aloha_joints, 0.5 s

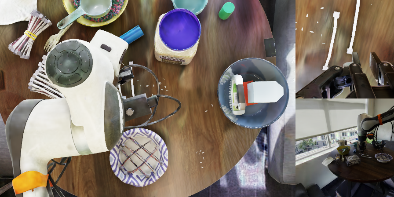R joints 0 26 7 -84 -6 110 -11, 685 52 72, 0 -3 -100, -34 94 -3, 21. Camera 614 -64 852, 5 3 -100, 0 -100 -3
[-0.008, 0.453, 0.118, -1.472, -0.097, 1.917, -0.194, 0.23]

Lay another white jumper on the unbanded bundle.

[-0.037, 0.497, 0.075, -1.480, -0.051, 1.974, -0.032, 0.23]
